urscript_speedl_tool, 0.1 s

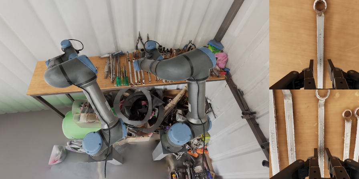R 102 1028 807, 0 100 -1, 100 0 8, 16. L -528 1021 831, 0 100 0, 96 0 28, 29. Camera 1050, -2 86 51, 100 2 0

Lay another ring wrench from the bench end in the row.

speedl(in_tool([0.000, 0.000, 0.000, 0.00, 0.00, 0.00]), a=5) # right
rq_move(208) # right
speedl(in_tool([-0.001, -0.002, 0.017, 0.00, 0.00, 0.00]), a=5) # left
rq_move(172) # left
